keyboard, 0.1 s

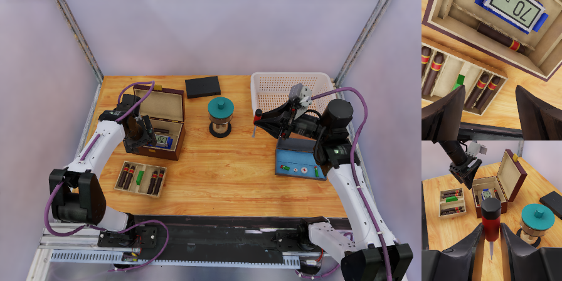R 130 617 429, -92 1 39, 39 1 92, 18. L -254 846 473, 0 94 35, 94 -13 32, 60. Camera 976, -1 86 50, 100 2 0

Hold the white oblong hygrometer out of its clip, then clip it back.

R> x18 L> d3 r4 w9 k1 q4 l1
